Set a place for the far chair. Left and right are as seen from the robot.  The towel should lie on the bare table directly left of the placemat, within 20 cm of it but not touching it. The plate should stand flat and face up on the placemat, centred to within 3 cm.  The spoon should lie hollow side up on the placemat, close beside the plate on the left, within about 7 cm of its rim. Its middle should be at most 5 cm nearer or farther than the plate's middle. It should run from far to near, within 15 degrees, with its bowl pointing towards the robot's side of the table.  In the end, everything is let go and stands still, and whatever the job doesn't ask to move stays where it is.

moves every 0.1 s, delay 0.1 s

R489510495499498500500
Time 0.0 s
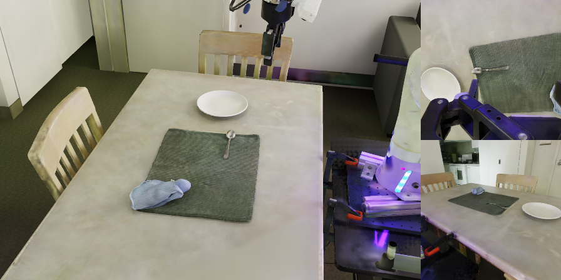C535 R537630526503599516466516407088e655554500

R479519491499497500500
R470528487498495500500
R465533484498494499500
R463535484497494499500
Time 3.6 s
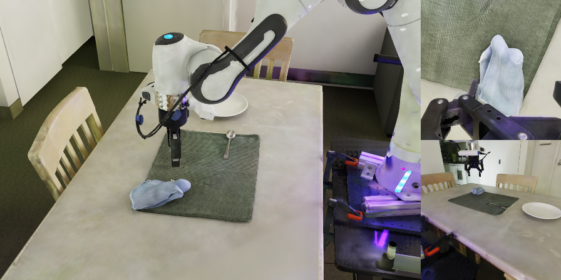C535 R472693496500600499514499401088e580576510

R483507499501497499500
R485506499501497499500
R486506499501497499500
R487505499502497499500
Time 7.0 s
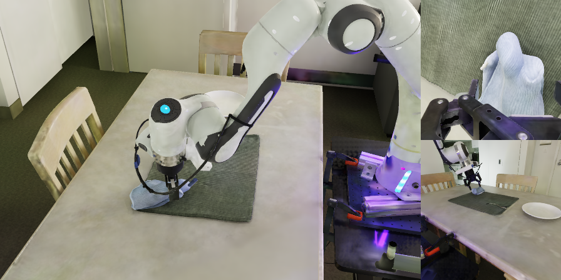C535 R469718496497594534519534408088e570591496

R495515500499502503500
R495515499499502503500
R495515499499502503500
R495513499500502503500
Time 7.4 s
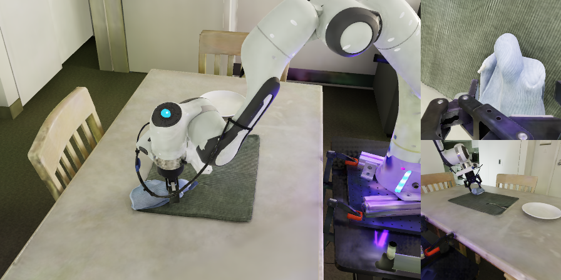C535 R469721496497594533520533408088e569593496

R494510500500502503500
R494507500500502504500
R494505499499502504500
R495505499499502504500
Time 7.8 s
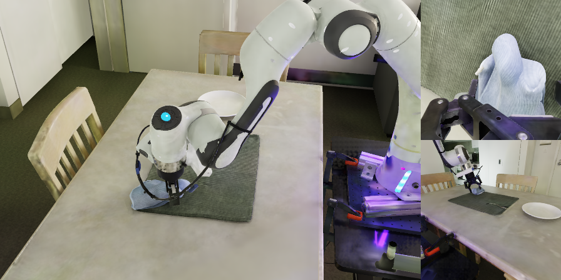C535 R469722496497594534520534408088e568594496

R496505499499502503500
R497505500500502502500
R499503500
hold
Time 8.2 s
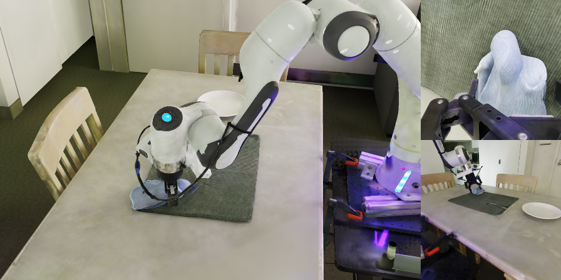C535 R468723496495594533518534407088e568594496

hold
hold
hold
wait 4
R501500500500500500460
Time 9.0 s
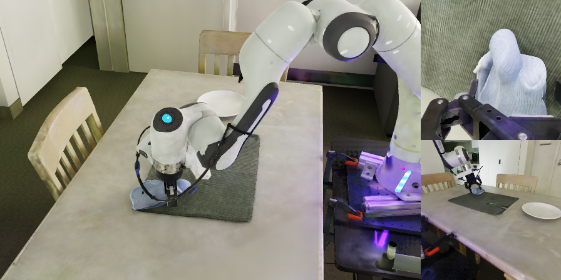C535 R468724496495594533517534407088e568595495

R501500500500500500460
R501500500500500500460
R501500500500500500460
R502501500500500500460
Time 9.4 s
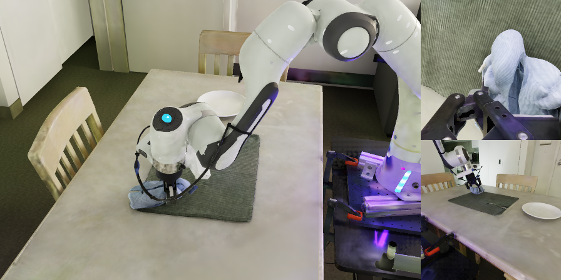C535 R467723496494594534517534407064e568595495

R502501500500500500460
R502501500500500500460
R502501500500500500460
R502501500
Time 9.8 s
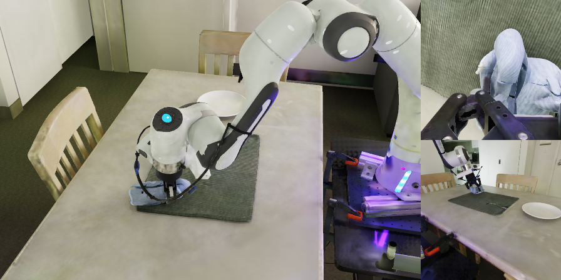C535 R467723496494594534517534408062e568594495

R502501500
R502501500
R502501500
R502481500
R502462500
R502463500
R504468500
R507478500
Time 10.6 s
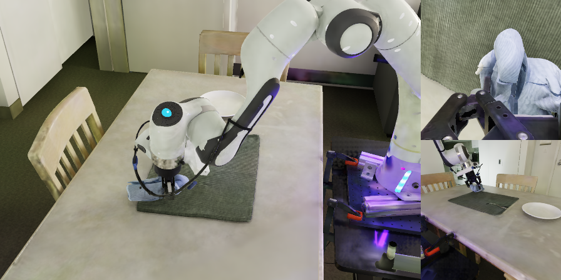C535 R466718496492594534516535407062e569592495

R509487500499500497490
R509491500499500497490
R508492499499500497490
R506492499499499497490
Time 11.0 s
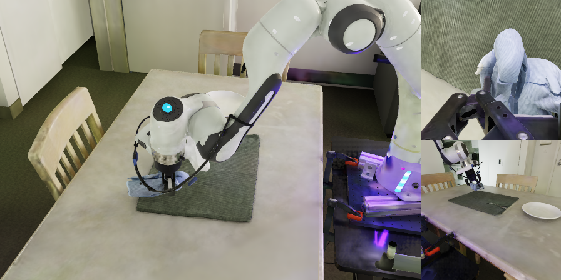C535 R466716497493594534515535408062e570590496

R504493498
R503496498
R501499499
hold
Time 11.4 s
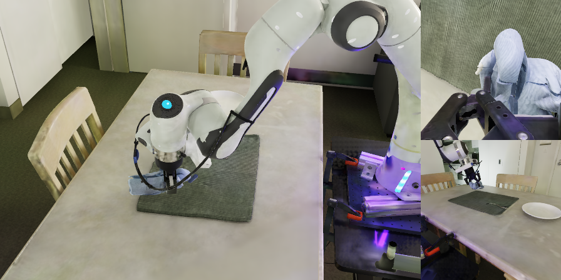C535 R468714496494594534517535408062e571589496

R499502501
R499502501
R499502500
R499501499
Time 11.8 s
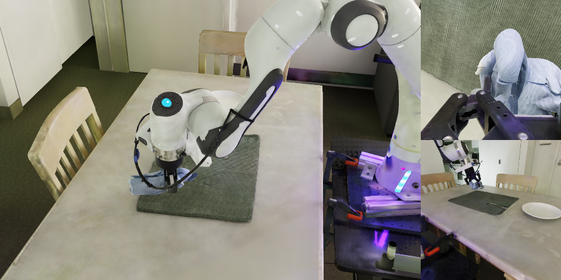C535 R468714496495594533517534407061e571589496

R498501499
R498501499
R498501500
R498501500500501501460
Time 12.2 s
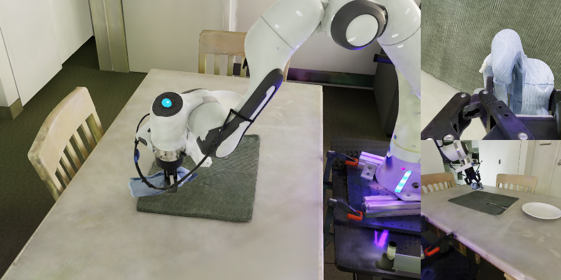C535 R468714496495594533517534407055e571589496

R498501500500501501460
R498501500500501501460
R498501500500501501460
R498501500
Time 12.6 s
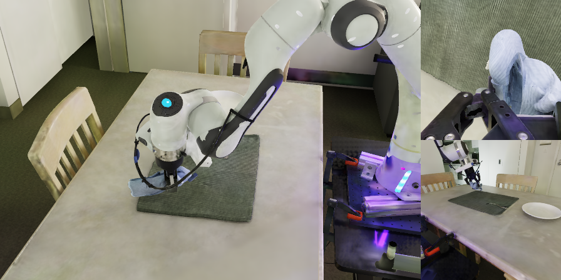C535 R468714496495594533517534407053e571589496

R498501500
R498501500
R498501500
R498501500
R498501500
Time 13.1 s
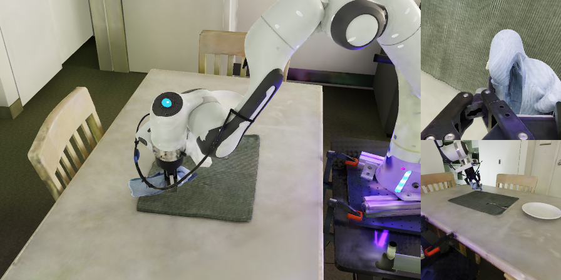C535 R468714496495594533517533407053e571589496

R498501500
hold
hold
hold
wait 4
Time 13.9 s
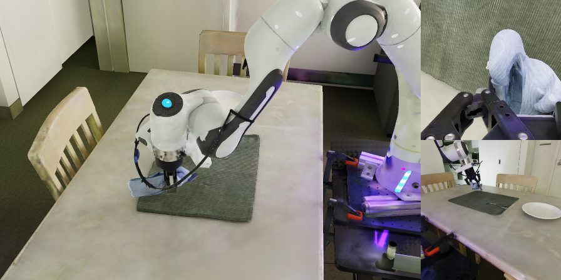C535 R468714496495594533516533407053e571589496

hold
R504496486500501500490
R508492472500503500490
R512488461501505499490
R517488454501507499490
R520488453501509498490
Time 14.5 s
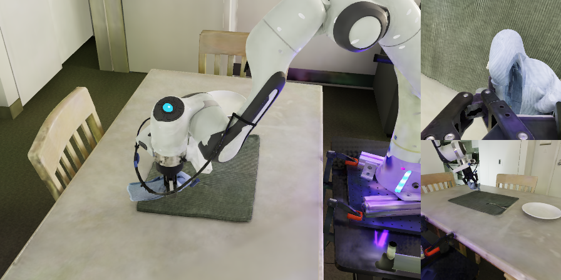C535 R469714489494594533513533407053e572589493

R522488454500510498490
R518490469500508498490
R518491470500508498490
R519492469500509497490
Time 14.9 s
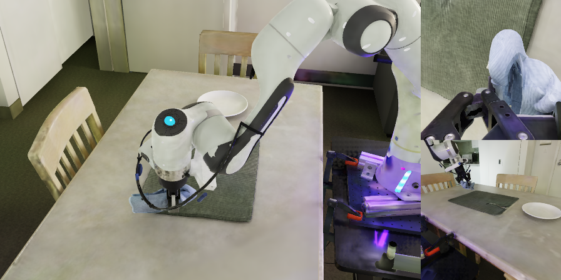C535 R473712475496594533506533406052e573589487

R521492462500510497490
R517493470501508497490
R517495467501508498490
R517497465501508498490
